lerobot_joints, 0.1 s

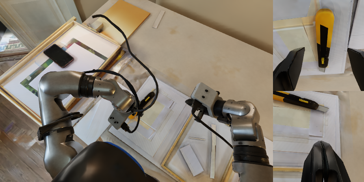R joints -102 -56 83 29 58 9 67, 354 -57 123, 7 69 -72, 99 4 13, 0. L joints -110 72 -91 -24 11 -34 -68, 248 97 62, 26 -4 -97, 17 99 1, 59. Camera 105 -8 606, 35 23 -91, 56 -83 0
{"right_j1.pos": -102.2, "right_j2.pos": -56.1, "right_j3.pos": 82.6, "right_j4.pos": 28.7, "right_j5.pos": 58.0, "right_j6.pos": 9.1, "right_j7.pos": 67.1, "right_grip.pos": 0, "left_j1.pos": -109.8, "left_j2.pos": 71.8, "left_j3.pos": -90.5, "left_j4.pos": -23.5, "left_j5.pos": 10.9, "left_j6.pos": -33.6, "left_j7.pos": -67.5, "left_grip.pos": 72}

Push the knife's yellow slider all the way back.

{"right_j1.pos": -102.2, "right_j2.pos": -56.1, "right_j3.pos": 82.6, "right_j4.pos": 28.7, "right_j5.pos": 58.0, "right_j6.pos": 9.1, "right_j7.pos": 67.1, "right_grip.pos": 0, "left_j1.pos": -108.6, "left_j2.pos": 71.5, "left_j3.pos": -90.8, "left_j4.pos": -23.8, "left_j5.pos": 12.7, "left_j6.pos": -32.8, "left_j7.pos": -66.6, "left_grip.pos": 63}
